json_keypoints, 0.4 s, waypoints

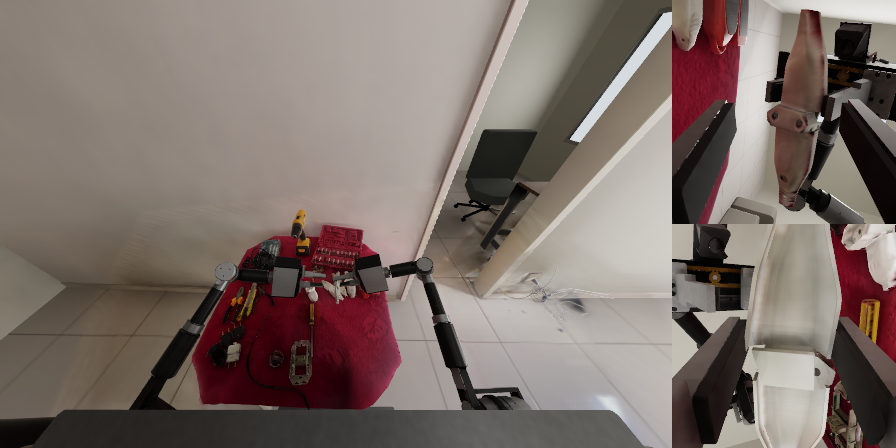R 528 -10 134, 0 95 -32, -1 -32 -95, 31. L 531 56 136, 9 -97 -25, 13 -23 96, 40. Base. Camera 139 1 718, 77 0 -63, 0 -100 0
{"right": {"points": [527.5, -123.5, 172.3, 528.1, -1.7, 157.9, 527.7, -18.2, 109.4]}, "left": {"points": [520.5, 172.2, 165.4, 535.0, 49.3, 165.0, 527.1, 63.3, 106.9]}, "base": [0.0, 0.0, 0.000]}

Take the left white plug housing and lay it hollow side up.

{"right": {"points": [486.6, -88.8, 188.9, 486.6, 5.4, 114.0, 486.3, -8.3, 99.4]}, "left": {"points": [530.7, 148.3, 188.6, 559.5, 38.7, 139.3, 540.1, 70.3, 93.2]}}
